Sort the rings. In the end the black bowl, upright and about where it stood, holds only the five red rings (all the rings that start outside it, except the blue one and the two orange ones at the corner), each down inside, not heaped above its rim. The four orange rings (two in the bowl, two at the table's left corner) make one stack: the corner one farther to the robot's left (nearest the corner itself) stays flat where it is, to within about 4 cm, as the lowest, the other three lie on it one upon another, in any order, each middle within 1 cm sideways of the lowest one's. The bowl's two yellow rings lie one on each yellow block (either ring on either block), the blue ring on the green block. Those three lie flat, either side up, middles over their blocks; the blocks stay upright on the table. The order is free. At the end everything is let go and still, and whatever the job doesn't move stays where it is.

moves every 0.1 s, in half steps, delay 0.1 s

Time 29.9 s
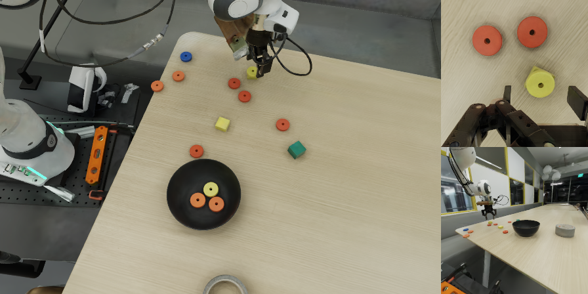C563 R525673402502600500465501594065e422558359

R425446349502502505490
R412458333502502505493
R404466331504502506500
R404468337
R406468342506502502500
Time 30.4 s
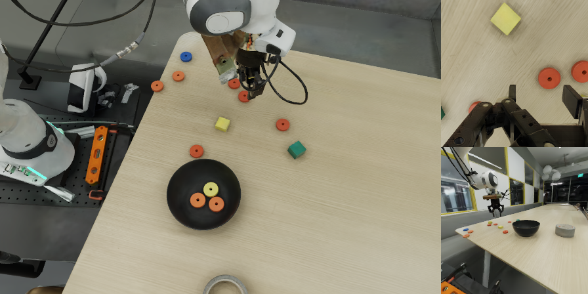C563 R516664372500600498469502595055e409548351

R409468345
R411468346506502500500
R415468347507502498500
R417468348507502498500
R419472349
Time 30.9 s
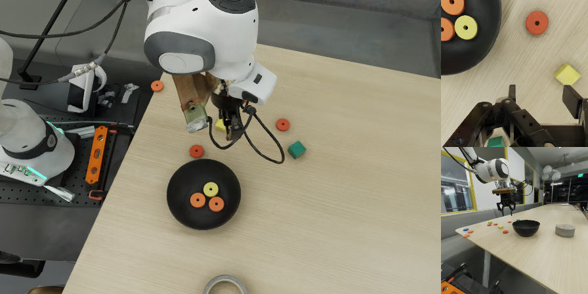C563 R502658339499600498472502596056e393542344

R420474350506500500500
R427494365
R435510379
R451552415
R468586443502496501500
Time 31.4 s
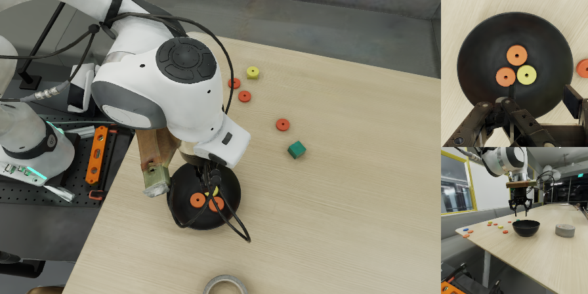C563 R488656310500600499475501597056e384541340

R487602473
R500608489
R508592497
R513574499
R513552499
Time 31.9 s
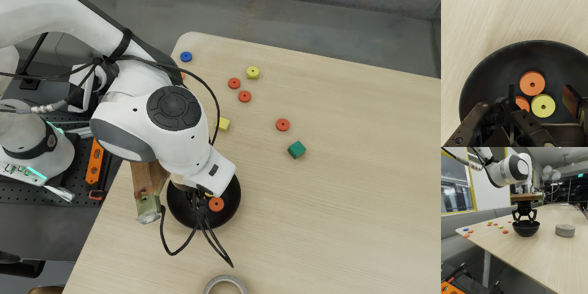C563 R484673305499600499475501597056e390542338

R515538499
R513524501
R513514501
R513510501
R513508501
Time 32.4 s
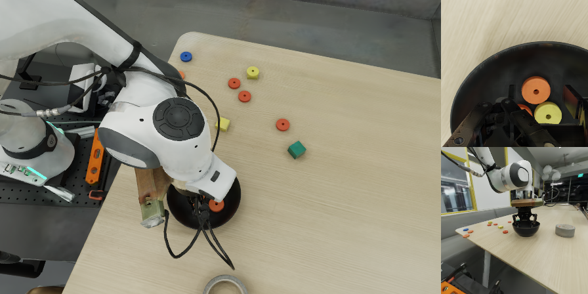C563 R484677305499600498475501597056e394543338

R513508501
R510508502
R509508499
R507506498
R507504498
R507500498
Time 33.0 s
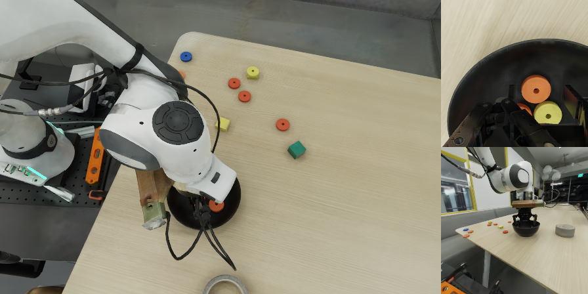C563 R485678305500600500474500596056e395543338

R506498500
R504496500
hold
hold
hold
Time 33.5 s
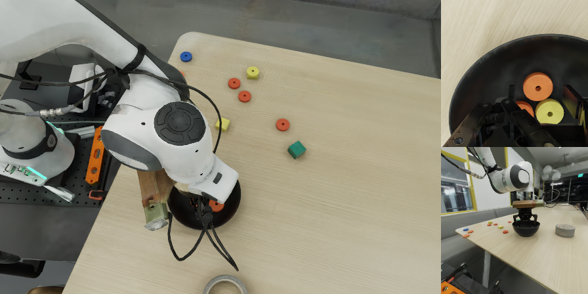C563 R486678305500600500473500596056e396543338

hold
R496508500
R491514501
R491518501
R494520500
R496516500
R498510499
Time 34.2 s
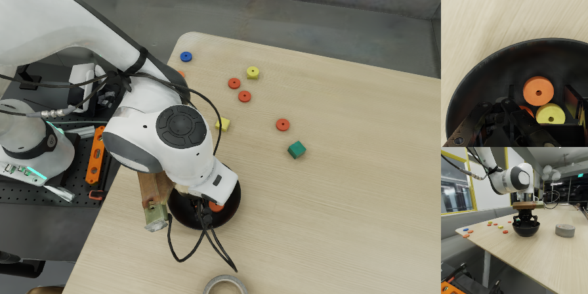C563 R485680304499600500474499596056e397544337

R498506499
hold
hold
hold
hold
R497502503
